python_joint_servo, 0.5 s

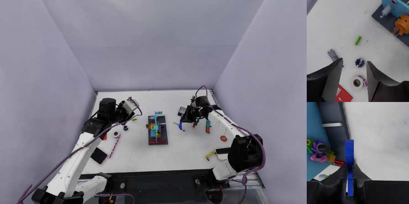R joints 8 94 72 -39 -21 32, 355 -175 141, 39 43 -82, -20 -83 -53, 10. L joints -18 70 73 -39 14 33, 329 176 282, 67 -47 -58, -71 -62 -32, 41. Camera -55 41 878, 62 -2 -79, -4 -100 0
right.servo_j([0.138, 1.649, 1.248, -0.682, -0.370, 0.550])
right.gripper.move(0.010)
left.servo_j([-0.322, 1.230, 1.272, -0.679, 0.245, 0.571])
left.gripper.move(0.041)

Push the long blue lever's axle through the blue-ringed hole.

right.servo_j([0.283, 1.610, 1.336, -0.566, -0.522, 0.426])
right.gripper.move(0.000)
left.servo_j([-0.656, 1.527, 1.430, -0.608, 0.404, 0.937])
left.gripper.move(0.040)
